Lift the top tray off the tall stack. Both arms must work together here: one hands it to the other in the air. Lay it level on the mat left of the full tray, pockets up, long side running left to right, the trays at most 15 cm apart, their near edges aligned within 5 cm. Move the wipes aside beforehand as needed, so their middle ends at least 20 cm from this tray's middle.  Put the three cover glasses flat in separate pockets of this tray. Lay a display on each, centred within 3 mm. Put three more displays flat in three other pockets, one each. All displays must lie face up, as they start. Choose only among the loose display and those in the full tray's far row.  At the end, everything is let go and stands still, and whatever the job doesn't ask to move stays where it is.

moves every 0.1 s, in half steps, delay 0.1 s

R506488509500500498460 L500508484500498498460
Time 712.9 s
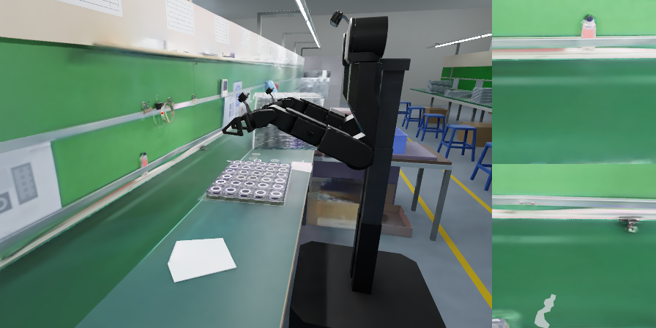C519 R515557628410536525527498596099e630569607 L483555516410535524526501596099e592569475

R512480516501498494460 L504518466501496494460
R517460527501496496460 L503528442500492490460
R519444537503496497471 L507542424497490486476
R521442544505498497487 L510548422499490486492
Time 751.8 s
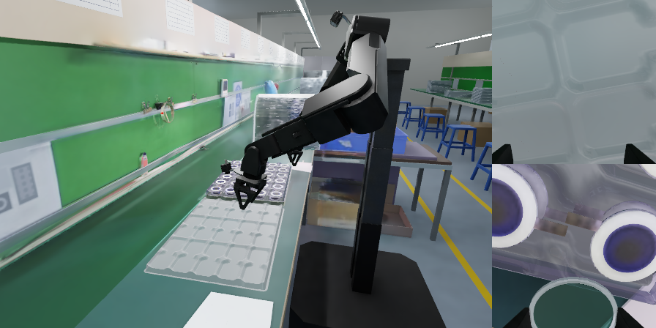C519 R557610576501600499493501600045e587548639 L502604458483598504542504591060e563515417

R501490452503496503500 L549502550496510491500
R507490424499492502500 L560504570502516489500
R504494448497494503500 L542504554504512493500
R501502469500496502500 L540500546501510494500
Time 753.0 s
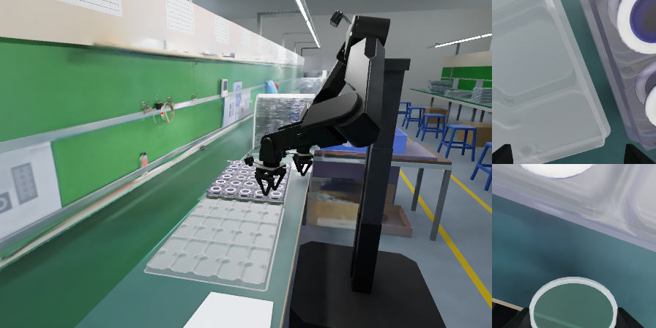C519 R562614555499600499486501599045e578553622 L522605483498600499557502582060e562526423

R495516505 L512496518
R495518505 L511496520502504500500
R495516505 L513496520501506498500
R495516505 L510496518
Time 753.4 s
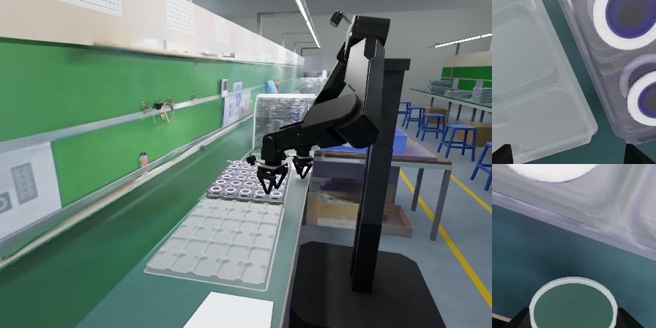C519 R562617555498600499486501599045e580554622 L524605485499600499558502581060e562527424

R495514503 L507494519
R495512503 L506494517
R495506503 L505494513e488494501
R495502503 L502494508e488492501
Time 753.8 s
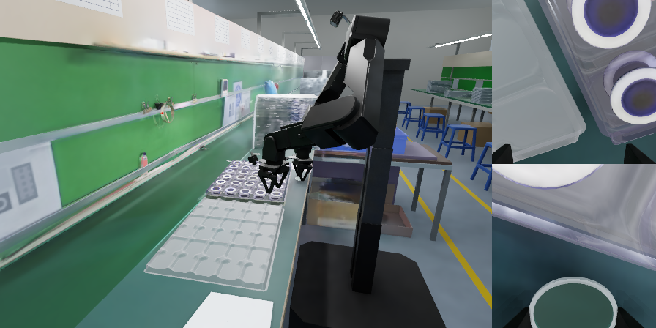C519 R562620555499600499487500599045e581555622 L525605487499600499559501581060e561528425

R495500503 L501492506
R495500503 L500494500
R495500503 L502494500
L501496498
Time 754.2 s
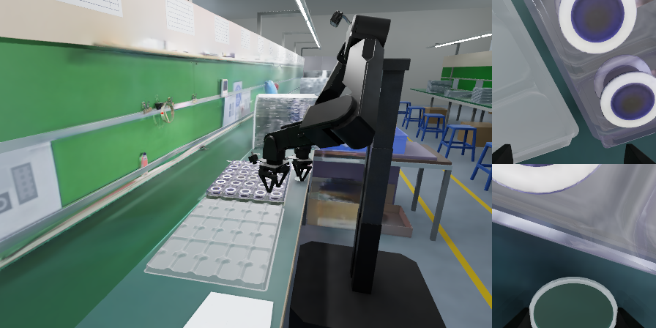C519 R562620556499600499487500599045e582555622 L525605489499600500559501580060e560528426

hold
hold
hold
hold
R498498500500500500512 L502490501
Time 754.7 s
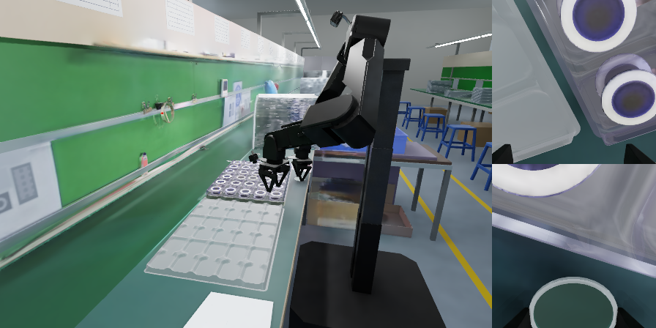C519 R562620556499600499488500599045e582555622 L525604488499600500560501580060e560527425

R500498500500498500512 L502480501
R500484500500498500508 L506474515
R500468500 L510474526
R489442507499500502505 L515480546
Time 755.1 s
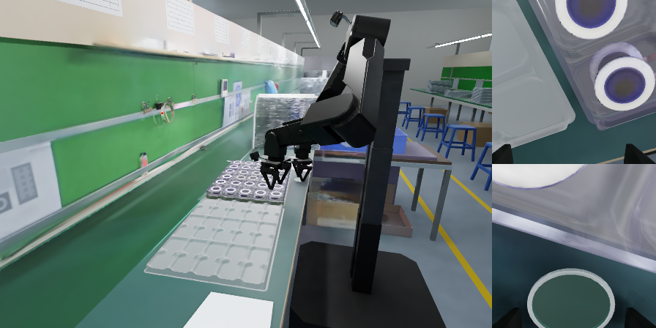C519 R562619556501600500488500599057e581554622 L527601489500600498559501581060e560527425

R484424512 L520486559e477520526
R486444510497498505500 L519494553e475514524
R478474536499502504500 L518498549
R475492566502508500500 L522506548
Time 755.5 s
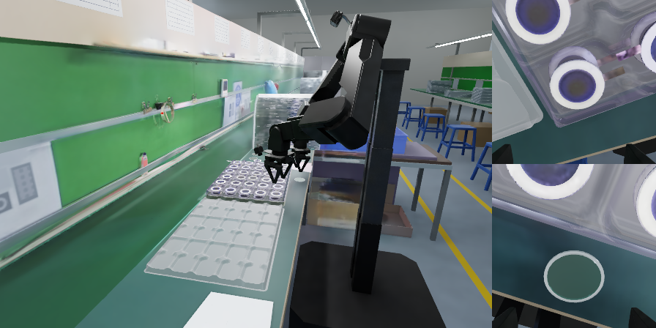C519 R559608556499600498489502599061e575550624 L530599496499600498559502581060e557529428

R467494578504512499500 L529508563
R458492574503512503500 L527506563e477530541
R457494568501512504500 L521506555502500500500e472522539
R457498580502514501500e507468554 L520504557
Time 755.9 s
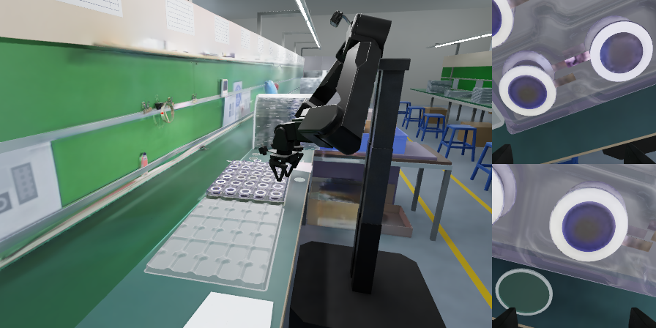C519 R553608567500600498495502600061e577547632 L536601505500600498558501581060e555535434

R470500565504510501500e498470542 L515502546
R460496567505508505500 L518504543
R462500567502510501500 L517504545e473516541
R457502588506516501500 L526506558e467520553
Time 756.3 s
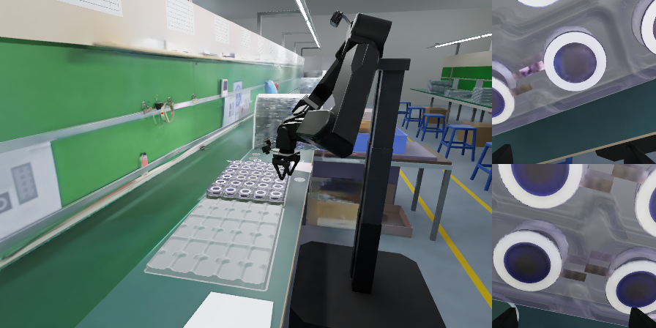C519 R547607575500600497500503600061e578543639 L539602512500600498558502582060e553539440

R468504571506512501500 L515502546
R466500566504512501500 L516504541502500501500
R465500570502512500500 L518506543
R455500589504514501500 L528510557e469518561
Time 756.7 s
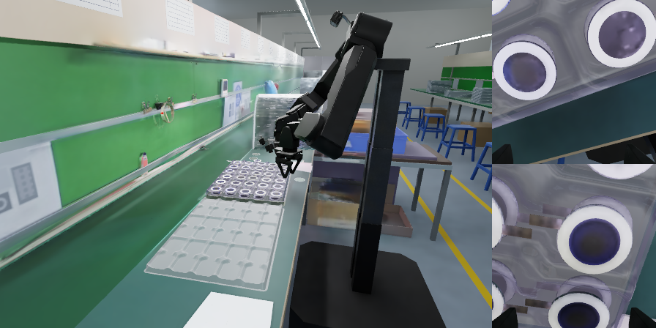C519 R541608585500600496506504600061e580540644 L543602520499600499557501582060e549542448

R467500576507512502500 L518510539e462502548
R467500570507512502500 L506506535
R467500568504510499500 L514508542
R455500589506516501500 L528512557
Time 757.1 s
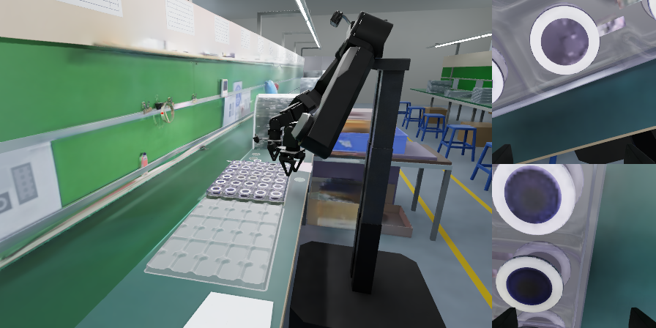C519 R534608595500600497512503599061e581537648 L547603527500600500557501582060e544544456

R465498578507514502500 L516508541e472504554
R472500572504512501500 L510508535e464496554
R470500571502510500500 L505506540
R456498593506516501500 L519510555500500502500
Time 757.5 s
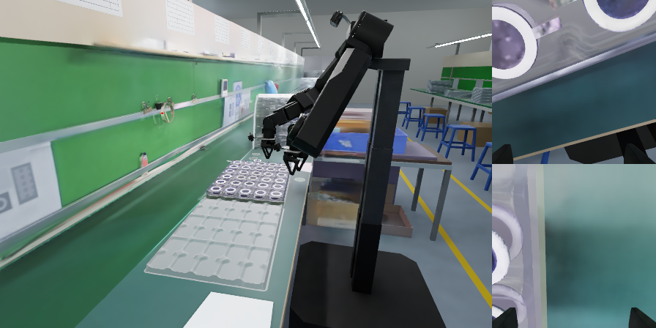C519 R528609605500600496518504598061e581535651 L552605535500600500557500582060e541546466

R467496578506514501500 L520508542
R472498572506512501500 L515510536e483502551
R470500573504512499500 L515512538e483502559
R460496590504516501500 L514508552
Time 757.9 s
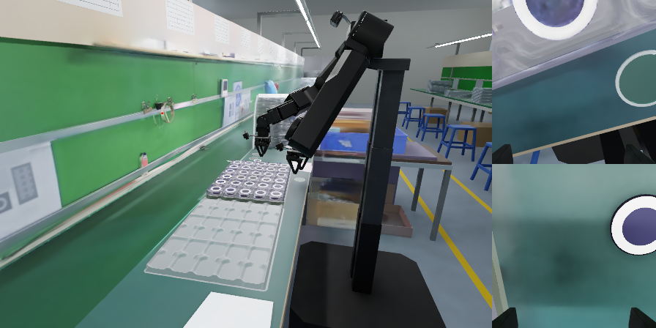C519 R521609615500600497525503597061e581532653 L557607542501600499556500583060e540549475

R466494574504512501500 L510504543
R472498572506512499500 L509512531
R471502575504512499500 L508516527
R465498576504514501500 L513518530e502506543
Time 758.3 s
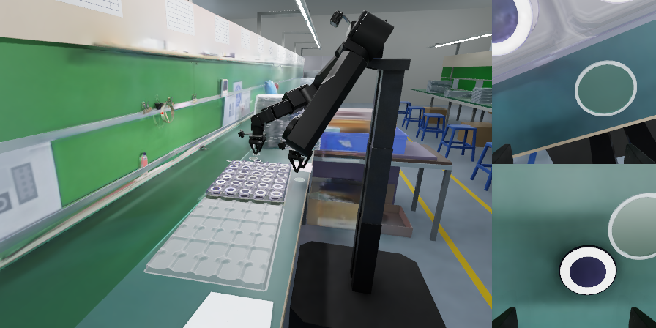C519 R515609627500600498531502595061e579530653 L559608549500600500557500582060e539550484

R473494558504512501500 L513510528e499504537
R485508539502508500500 L507516519
R490520525 L497520521
R490522519502504500500 L505522519
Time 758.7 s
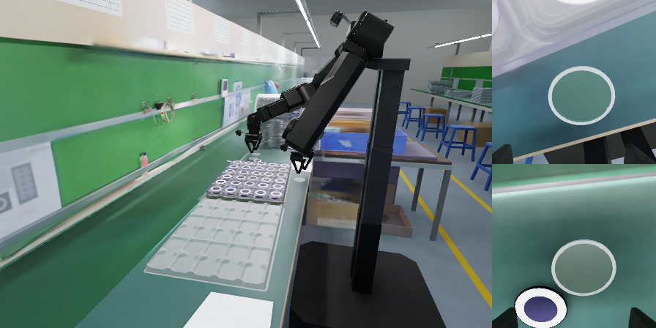C519 R511610637499600499536501593061e577528654 L561610553500600500558500582060e540551489

R496518509e499514488 L507520513
R499516502e504516489 L509520504
R505520497 L509520502
R514526497 L507518502
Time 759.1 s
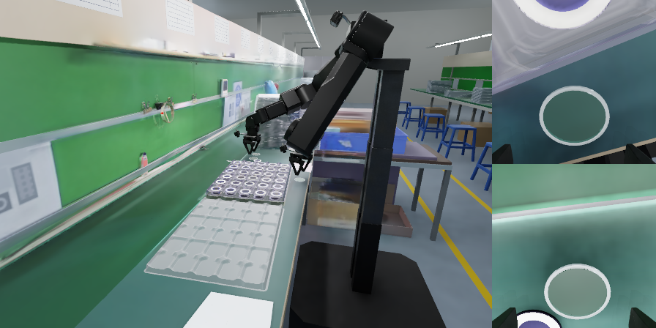C519 R508613638498600499538501592061e576529652 L561613555498600500558501582060e541552490

R512522499 L507516502
R508518500 L509516502
R508516498 L509514502
R508512498 L509510502
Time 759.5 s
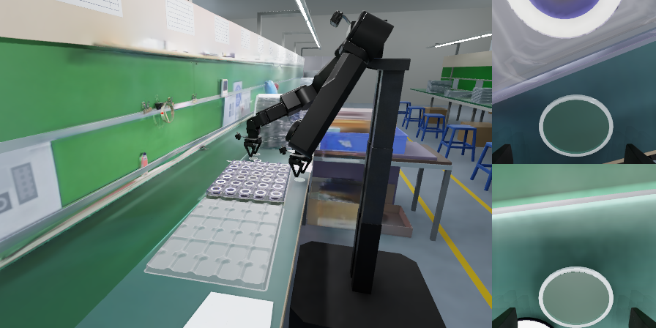C519 R510616638499600499539501592061e576531651 L560615555498600500558501582060e543553490

R506508499 L509508502
R504506499 L509506504
R504504499 L509506504
R504504499 L507504504
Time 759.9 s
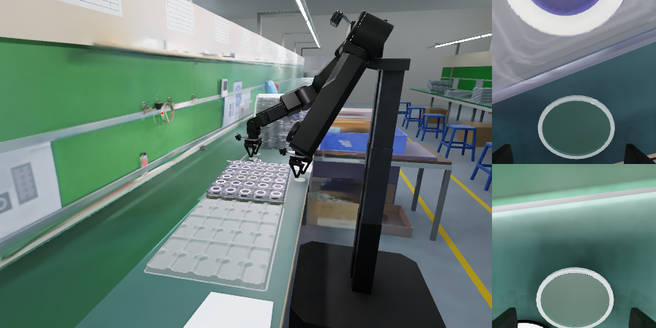C519 R510617638499600499539501592061e576531650 L561616555499600500557501582060e543554489

R504504499
R503504497
R503504497
hold
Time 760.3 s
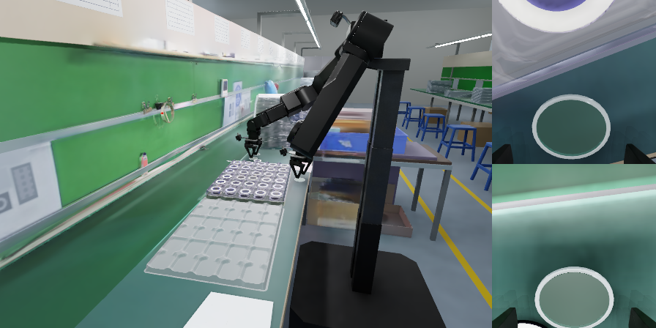C519 R511617638499600500538501592061e576532650 L561616555499600500557501582060e544554490

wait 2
L499504502
L499510504
L499512502
L500514498
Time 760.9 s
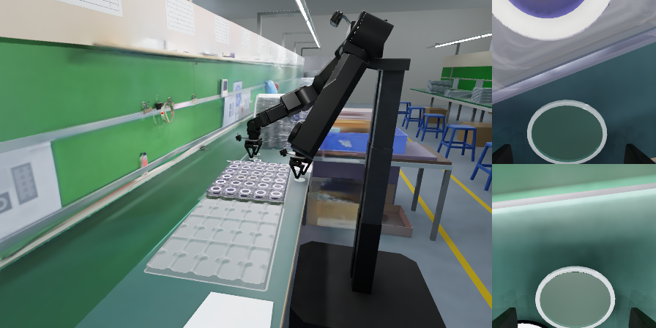C519 R511617638499600500538501592061e576532650 L561617556499600500557500582060e544555490

L498514499
L498512499
L500508498
L500506500
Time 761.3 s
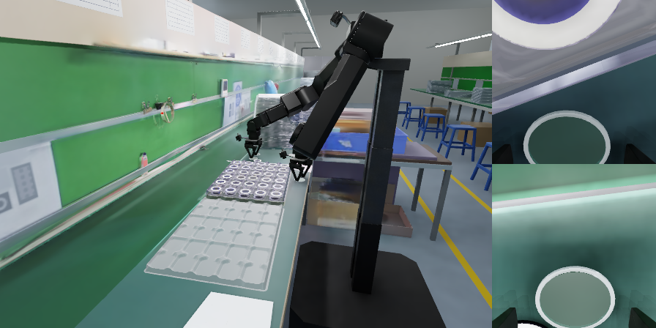C519 R511618638499600500538501592061e576532650 L561620556499600500557501582060e546555490

L500506500
L500506500
L500506498
L500506498
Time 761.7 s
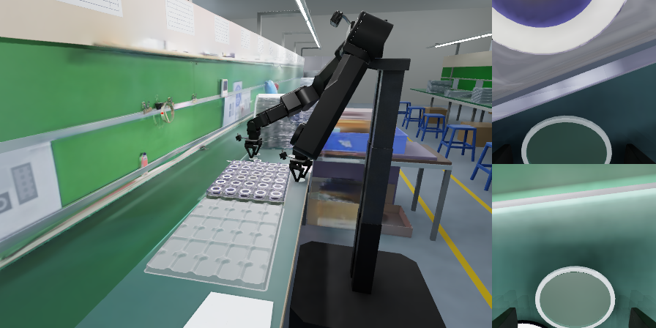C519 R511618638499600500538501592061e576532650 L561621556499600500557501582060e546556490

L500508498
L500500500
hold
hold
hold
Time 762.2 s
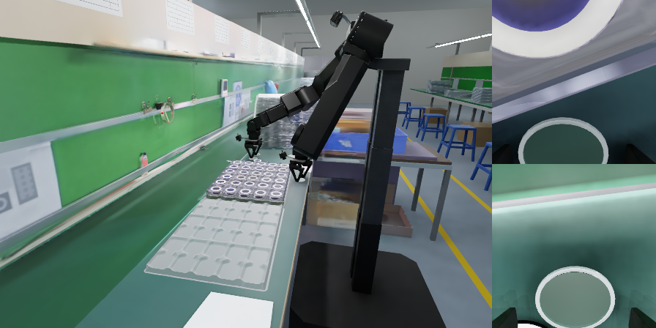C519 R511618638499600500538501592061e576532650 L561621557500600500557500582060e547556490

L498502500502500501482
L498504500502500501482
L501504496500500498490
L501504496
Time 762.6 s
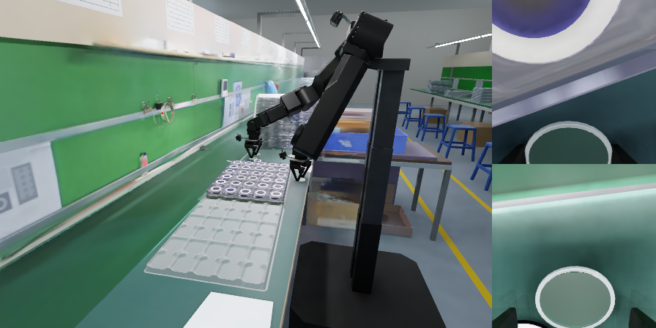C519 R511618638499600500538501592061e577532650 L561621557499600501557500582045e547556490

L501504496
L501504496
L501504496498500500507
L501502498
L499504496
L499504496
L501502496
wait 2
R500504502
R501506504
R503510503
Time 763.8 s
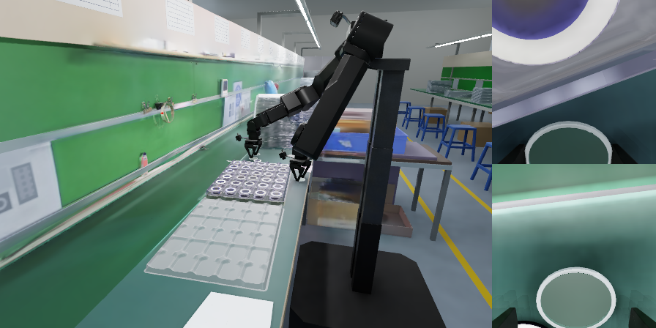C519 R510618638499600500538501593061e577532650 L561621557499600501557500582045e547556490

R502512501
R503512497
R501512494
R500512490
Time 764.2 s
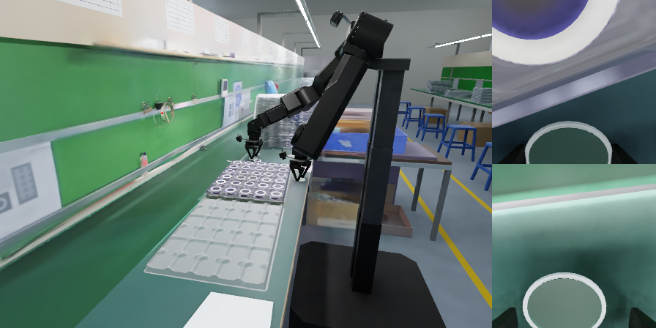C519 R511619639499600500538500592061e577532650 L561621557499600501557500582045e547556490

R500514492
R500510492
R501508494
R498504492498500499481
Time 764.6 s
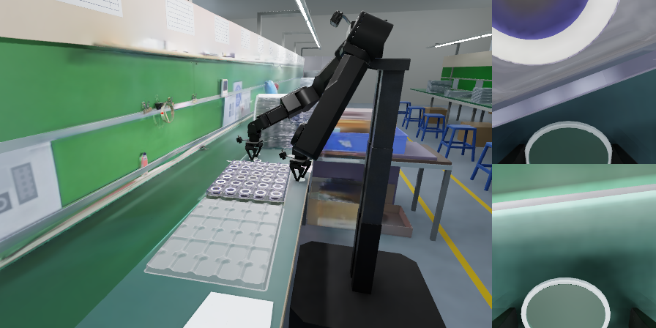C519 R511621639499600500538500592061e577533649 L561621557499600501557500582045e547556490

R498504492498502499481
R498504492500500500491
R498504490
R498504490
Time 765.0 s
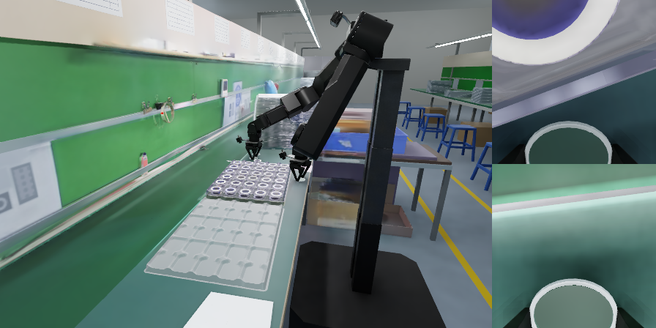C519 R511621640499600500538500592045e577533649 L561621557499600501557500582045e547556490

R497504488
R498504490
R498504490
R498504490
R500504490
R498504490
R498504490
R498504490
R498504490
R498488490 L501486498
R498472490 L501472498
R501446487 L493440504
R500424490 L477412508507504504500
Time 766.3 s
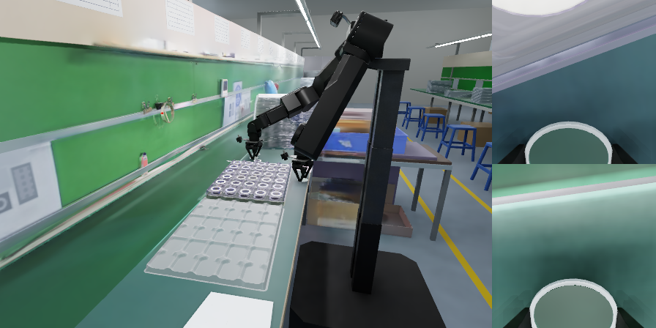C519 R512619637501600499539501592045e577532650 L564619555502600497556501583045e546555490

R513436485501492504500 L445424495510506506500
R517454467501488504500 L436452474507506504500
R520470454499488502500 L444474462
R527484448499488502500 L437476468505502503500
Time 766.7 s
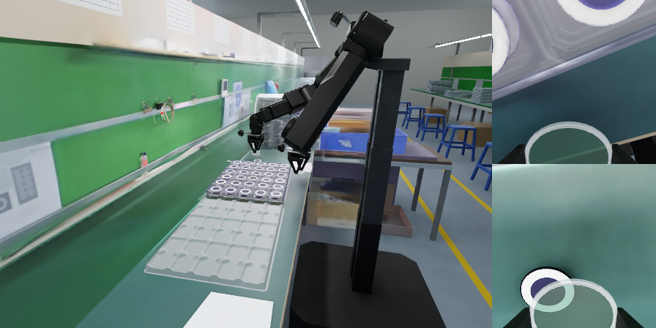C519 R514609632500600499536501593045e580530654 L557610550501600498558501581045e538549485

R540494453500488500500 L433478471507504502500
R548498450500486498500 L420480459503500505500e466454442
R531496466502490500500 L440482473e467460467
R529496464500490500500 L438476482504502507500
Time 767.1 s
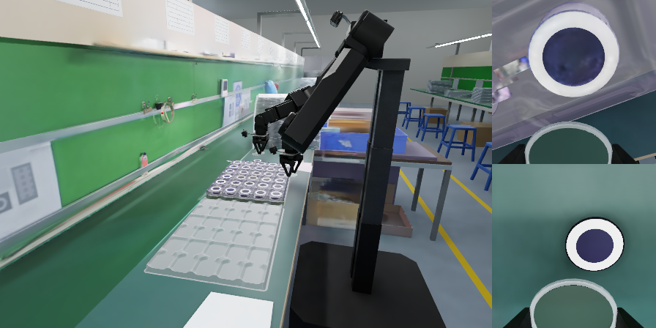C519 R520608621499600499529501596045e583532654 L547610542502600498559501580045e535544475

R533496457500490500500 L443480477505506503500
R543498440500488500500 L424482458503502505500
R532500455500490500500 L435482468501498506500
R530498452498488499500 L436482474501498506500
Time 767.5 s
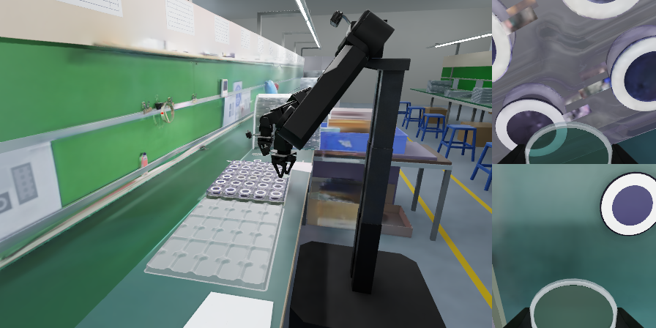C519 R526608613499600500524500597045e584534653 L539609535502600499563500578045e532538467

R531496447500488500500 L436484474505502503500
R540498427498486500500 L416482458503500505500
R532500437496488499500 L429484461500496508500
R528498438494488499500 L435484470500498508500
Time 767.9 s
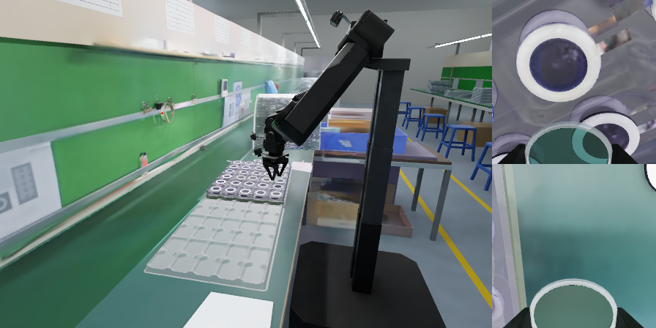C519 R532608605499600501519499598045e584536651 L529609528502600499564499577045e531533459

R529494442498488500500 L436482474503504503500
R540496427498486499500 L417480462501500506500
R530498437496488499500 L426482464500496508500
R529498440496488499500 L437484468501498506500
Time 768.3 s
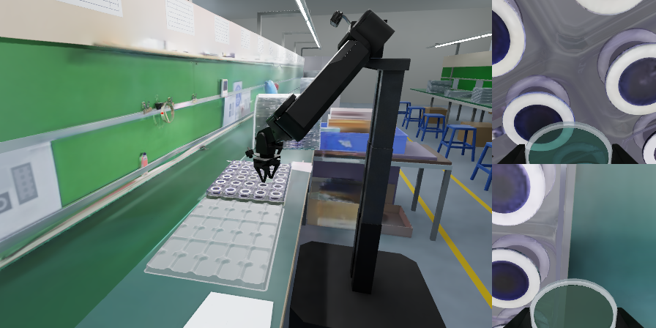C519 R538608595500600501513499599045e583539648 L520609521502600499566500575045e530528454

R532498443498488500500 L437484470
R542498424496484499500 L416480458502500508500
R533496441496488499500 L428480466500498508500
R530496445498490500500e478506476 L435482468499498506500
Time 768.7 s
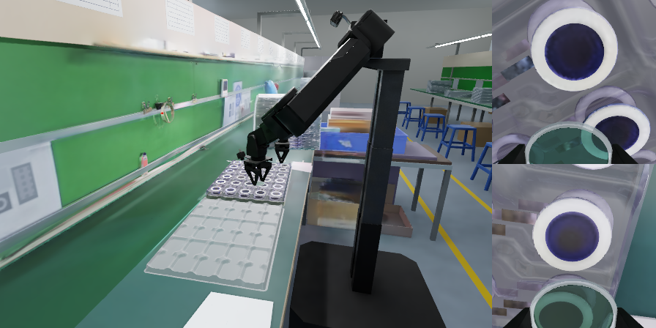C519 R544609585500600500506500600045e581542643 L511609514502600499567499574045e529523450

R532496445500490500500e475506471 L435482470
R536494426498482499500 L416480458501500506500e498476482
R515488443497488503500 L430478463500496508500e500482484
R519492450496490501500 L432482465500496508500
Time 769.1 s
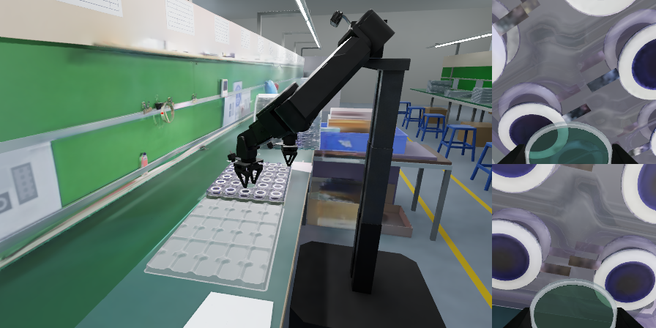C519 R551609575500600501500499600045e578545637 L502609507502600500569499573045e529520447

R525496451498490500500 L435484468501504504500
R536496434498486500500 L415480454499500506500
R528496446496488501500 L433480462499496506500
R527502457498490499500 L438482463499496506500
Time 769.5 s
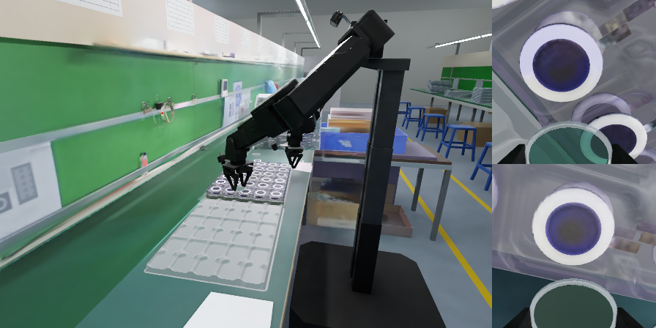C519 R555609566499600501494499600045e576547631 L493609499502600499570499571045e528517446

R526506463500492498500 L434482466
R528508452498492499500 L421480461501500506500
R522506464498494499500 L436478472499498506500
R515520484 L450490479499498506500
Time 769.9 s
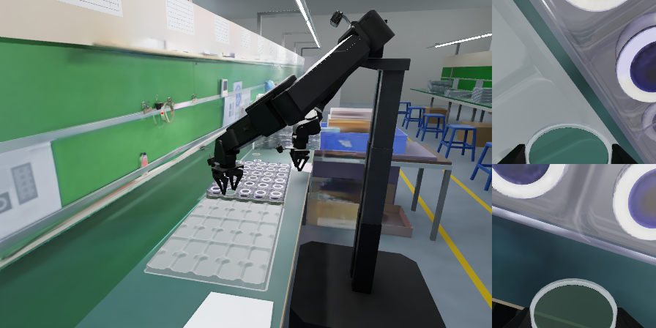C519 R560610558500600498489501599045e575550625 L484609491502600499571500570045e527515446

R503528495 L460498489
R507532494 L460500489
R502518493 L469492499
R498514499 L480496509
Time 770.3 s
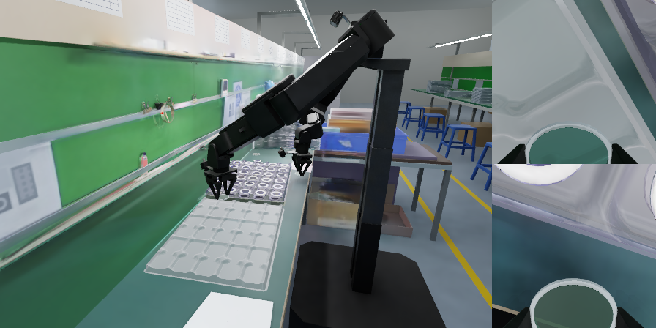C519 R562614556499600499488501599045e577552623 L479611486501600498570500571045e526515448

R496514499 L485498516
R500518500 L490502517
R503518497 L493504514
R500516498 L496506511
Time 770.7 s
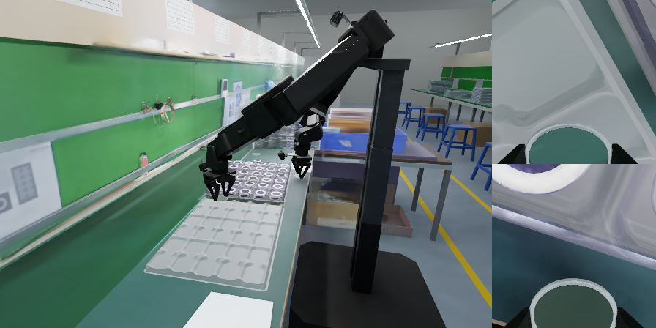C519 R561617556499600499488501599045e579553623 L478613486500600499570501571045e525516449

R500514498 L496506511e503512505
R500512498 L501508512
R501508498 L502504516
R501504496 L497496513
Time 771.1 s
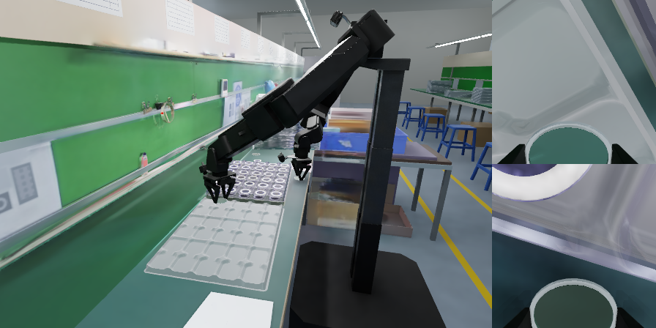C519 R561620557499600500488500599045e580554622 L478615486500600498571501571045e526517450

R499500496 L493492514
L493492514
L493492514
L495494512
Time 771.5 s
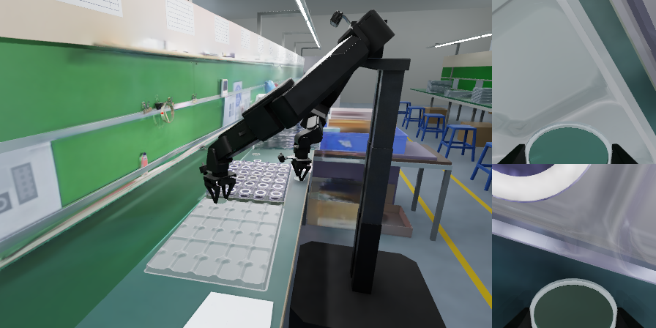C519 R561620556499600500488500599045e580554622 L478615486500600498570501571045e526517450

L496494509
L498494507
L498496507
L499498504
